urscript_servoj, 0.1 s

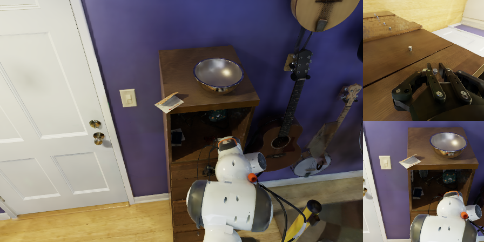R joints -1 12 -19 -131 67 131 -65, 559 -64 150, 37 55 -75, -5 81 58, 23. Camera -172 119 1278, 70 -5 -71, -7 -100 0
servoj([-0.0088, 0.2079, -0.3267, -2.2777, 1.1617, 2.2894, -1.1294])
rq_move(187)

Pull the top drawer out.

servoj([-0.0088, 0.2062, -0.3263, -2.2792, 1.1614, 2.2896, -1.1289])
rq_move(255)
